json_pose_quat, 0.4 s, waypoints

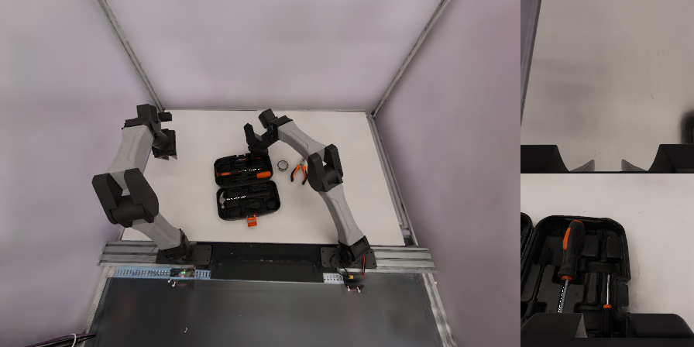R 421 60 35, -14 72 -68, 97 24 4, 9. L 348 386 128, 39 6 -92, 14 -99 0, 30. Camera -123 14 843, 49 1 -87, 2 -100 0
{"right": {"position": [0.421, 0.060, 0.035], "rotation": [0.301, -0.559, -0.727, -0.262], "gripper": 0.009}, "left": {"position": [0.348, 0.386, 0.128], "rotation": [0.014, -0.977, -0.069, -0.200], "gripper": 0.030}}

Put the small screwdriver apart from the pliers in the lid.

{"right": {"position": [0.423, 0.061, 0.036], "rotation": [0.297, -0.557, -0.729, -0.267], "gripper": 0.022}, "left": {"rotation": [0.016, -0.977, -0.073, -0.198]}}
